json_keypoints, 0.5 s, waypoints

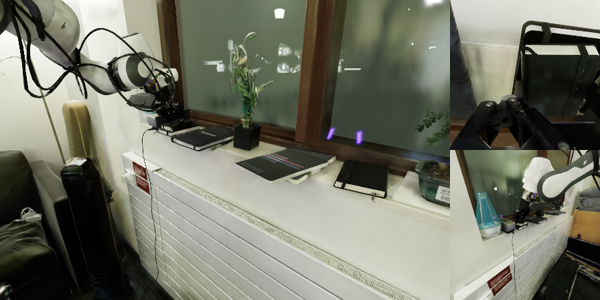R 750 286 34, 45 5 -89, -10 99 0, 69. Camera 191 -484 264, 69 63 -35, 67 -74 -2
{"arm": {"points": [696.3, 280.4, 141.0, 754.8, 241.9, 33.9, 745.9, 330.5, 34.2]}}

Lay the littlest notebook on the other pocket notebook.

{"arm": {"points": [695.4, 279.8, 140.9, 754.9, 232.0, 33.8, 744.1, 339.2, 34.1]}}
